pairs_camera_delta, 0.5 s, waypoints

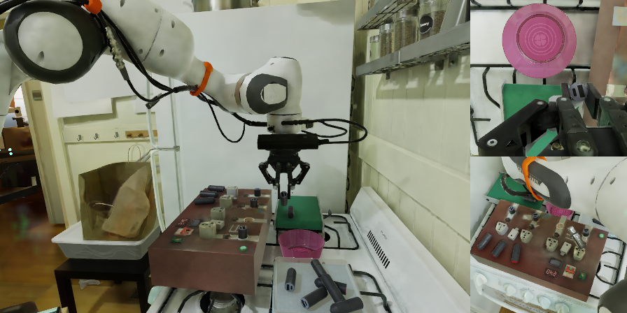R 132 101 760, 4 97 25, -98 0 18, 21. Camera 420, -4 -98 -20

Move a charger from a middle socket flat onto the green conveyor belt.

position x=+61 y=+28 z=+44 rotation rx=+38.3 ry=+1.0 rz=-7.0 grip=-21
